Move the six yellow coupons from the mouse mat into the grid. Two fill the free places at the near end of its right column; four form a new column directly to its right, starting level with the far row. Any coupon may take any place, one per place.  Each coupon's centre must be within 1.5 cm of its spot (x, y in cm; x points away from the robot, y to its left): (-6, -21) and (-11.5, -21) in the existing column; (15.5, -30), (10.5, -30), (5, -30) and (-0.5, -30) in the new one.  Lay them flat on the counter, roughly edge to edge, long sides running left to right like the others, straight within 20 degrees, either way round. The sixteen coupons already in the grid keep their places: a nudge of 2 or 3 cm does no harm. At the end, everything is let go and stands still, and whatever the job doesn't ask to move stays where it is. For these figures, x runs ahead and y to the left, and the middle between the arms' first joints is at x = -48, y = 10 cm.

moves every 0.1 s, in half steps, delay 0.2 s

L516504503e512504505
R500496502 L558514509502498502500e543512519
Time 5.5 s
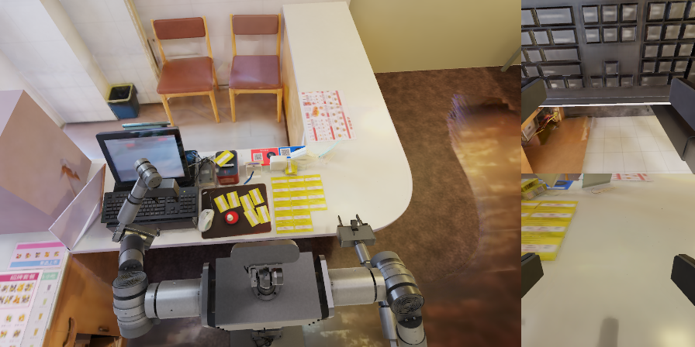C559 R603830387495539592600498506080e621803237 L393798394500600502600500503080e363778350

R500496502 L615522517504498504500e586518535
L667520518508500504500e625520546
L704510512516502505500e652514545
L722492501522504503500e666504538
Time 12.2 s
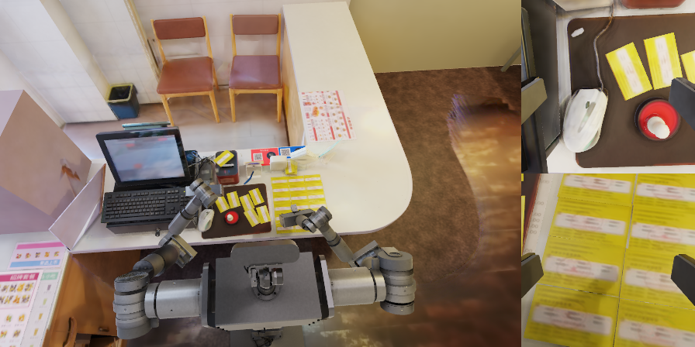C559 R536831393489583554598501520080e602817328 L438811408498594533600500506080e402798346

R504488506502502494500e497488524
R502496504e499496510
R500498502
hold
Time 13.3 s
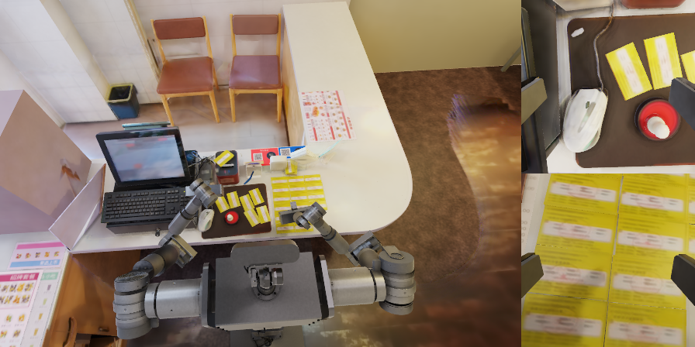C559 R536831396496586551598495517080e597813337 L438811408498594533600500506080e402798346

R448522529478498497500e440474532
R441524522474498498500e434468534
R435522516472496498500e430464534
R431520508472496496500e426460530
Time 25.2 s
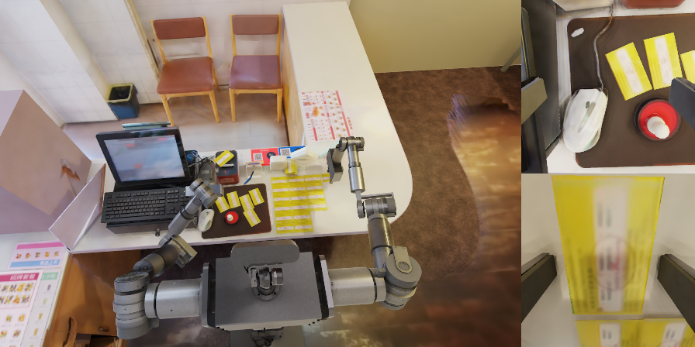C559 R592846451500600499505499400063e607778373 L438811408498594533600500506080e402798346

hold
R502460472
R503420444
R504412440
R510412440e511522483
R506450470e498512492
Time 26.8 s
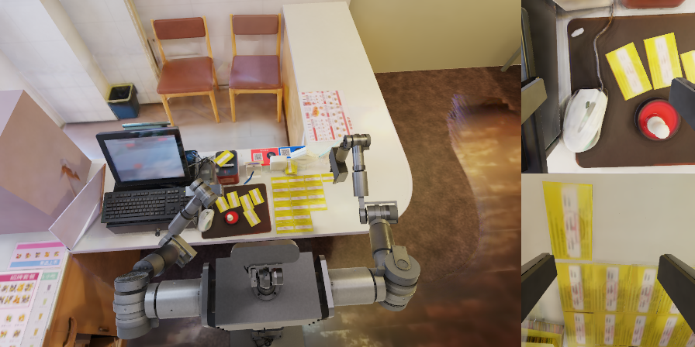C559 R588827439501600501518501402063e607784369 L438811408498594533600500506080e402798346

R377530505506438496500e440506498
R362532500508430494500e432506496
R348532493510424495500e428506492
R341530484510420495500e427506488
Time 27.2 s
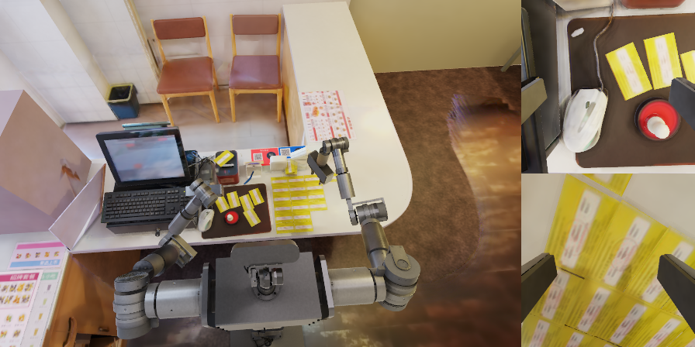C559 R563834441502600507561505421063e596785368 L438811408498594533600500506080e402798346

R339528476510420495500e425504485
R340524468512422495500e427504482
R344520463512424495500e429502480
R354518457512428493500e433500480
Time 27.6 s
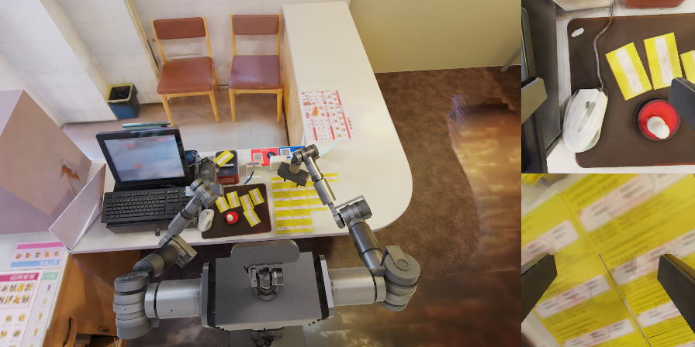C559 R530840437498599516596506472063e581786366 L438811408498594533600500506080e402798346

R368512456512436495500e441498480
R386508459510444495500e451498481
R408506462510454495500e459498484
R434504470508468496500e471500486
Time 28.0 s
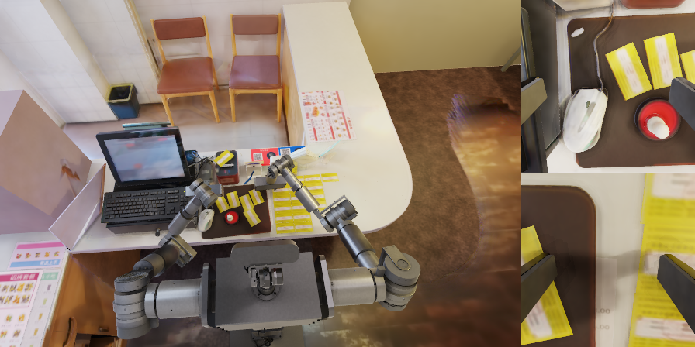C559 R502844429493597523598502522063e569786362 L438811408498594533600500506080e402798346

R461502482504482498500e483500491
R484500493500494500500e494500498
hold
hold
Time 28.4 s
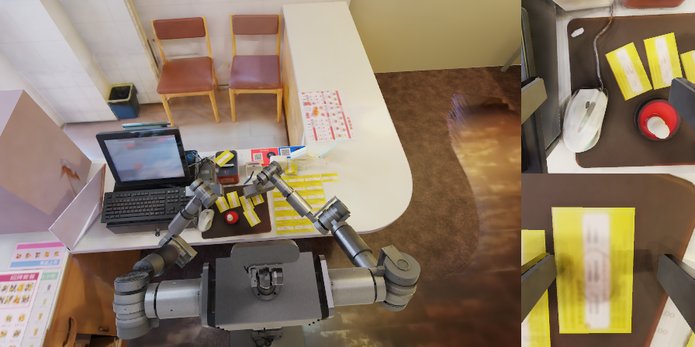C559 R493844425490596525593500537063e564786360 L438811408498594533600500506080e402798346

hold
hold
R498502500500500500460
R496504500500500500460
R496504500500500500480
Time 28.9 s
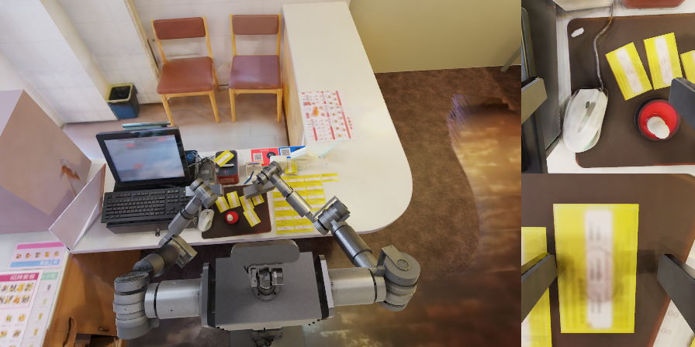C559 R493844425490596525593500537042e564785360 L438811408498594533600500506080e402798346

R496502500500500500495
R496502500
R496504500
R496504500
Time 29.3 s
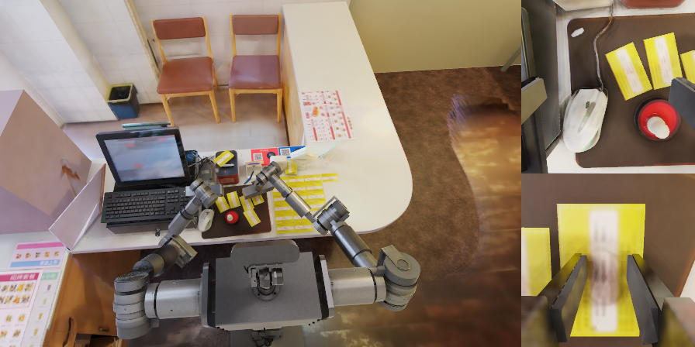C559 R492845425490596525593500537024e563785360 L438811408498594533600500506080e402798346

R496502502
R496504502
R500506500e493506490
R500504498e493508490
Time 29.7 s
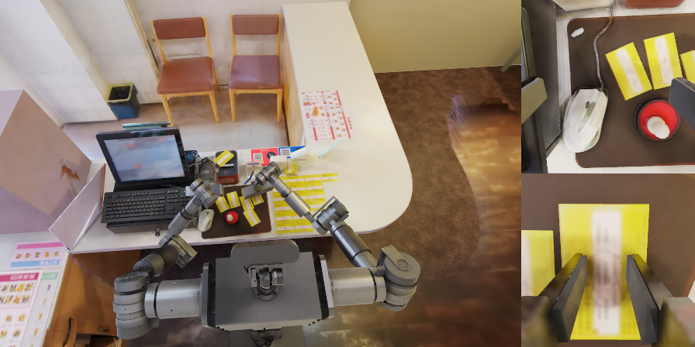C559 R491845425490596525593500537023e562785359 L438811408498594533600500506080e402798346

R496506496
R498506500
R500506500
R500506500
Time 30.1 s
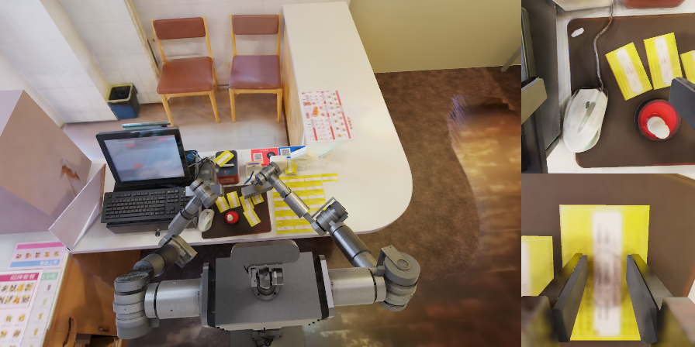C559 R491845426490596526593500537023e561785359 L438811408498594533600500506080e402798346

R500506498
R500500500
hold
hold
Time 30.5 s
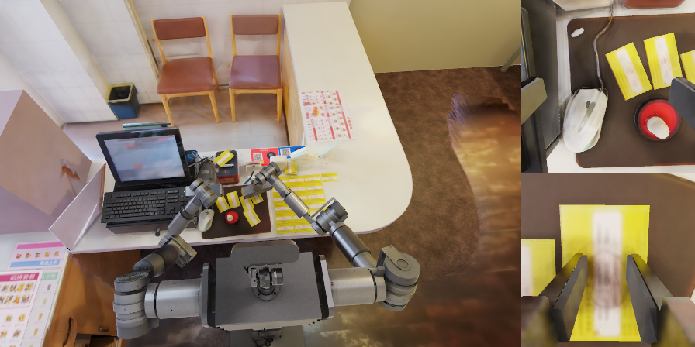C559 R491845426490596526593500537023e561785359 L438811408498594533600500506080e402798346

hold
R500504500
R502506500
R509504490
R515502485
R515504483
R515504487
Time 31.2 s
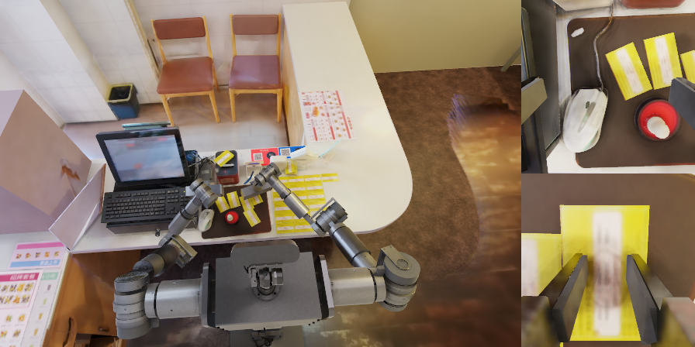C559 R490845424489596526592500538023e561786358 L438811408498594533600500506080e402798346

R513504487
R513504489
R513504491
R511502491
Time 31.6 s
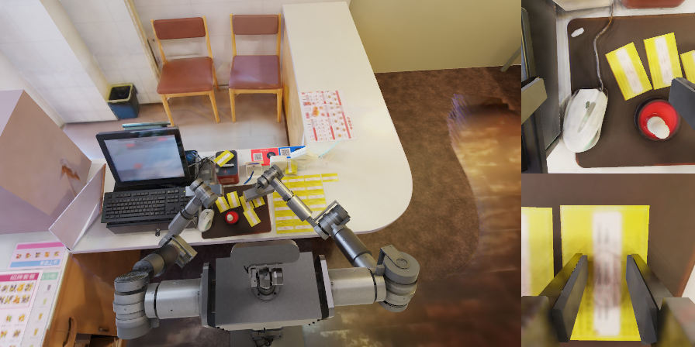C559 R493845421489596526592500538023e565790357 L438811408498594533600500506080e402798346

R511502491
R510504493
R508504494
R506502494
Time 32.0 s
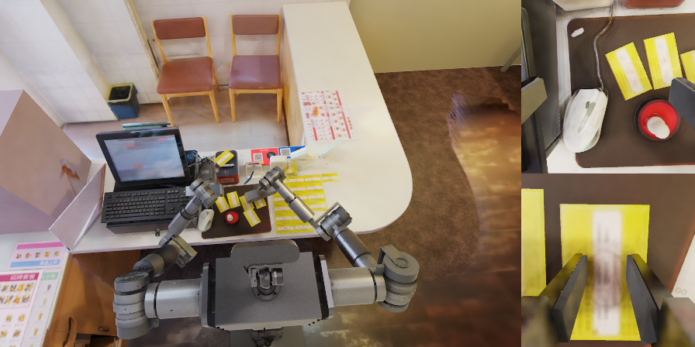C559 R495845420489596526592500538023e567792356 L438811408498594533600500506080e402798346

R506502494
R504490496
R502478498
R502486500486500495500
